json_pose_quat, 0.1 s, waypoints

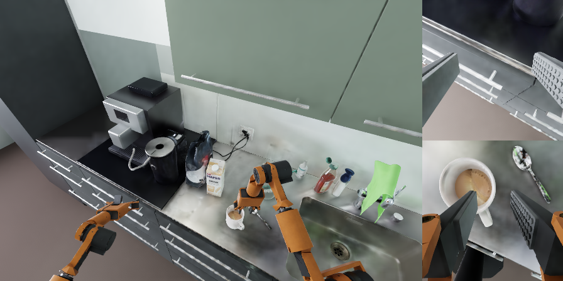R 493 -135 320, 21 0 -98, 2 -100 1, 36. L 558 381 283, 74 -1 -68, 1 -100 2, 73. Base. Camera 55 0 1098, 75 1 -66, 1 -100 0
{"right": {"position": [0.493, -0.135, 0.320], "rotation": [0.002, 0.995, 0.009, 0.104], "gripper": 0.036}, "left": {"position": [0.558, 0.381, 0.283], "rotation": [0.008, 0.916, 0.011, 0.402], "gripper": 0.073}, "base": [0.000, 0.000, 0.000]}

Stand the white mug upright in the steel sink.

{"right": {"position": [0.492, -0.127, 0.318], "gripper": 0.037}}
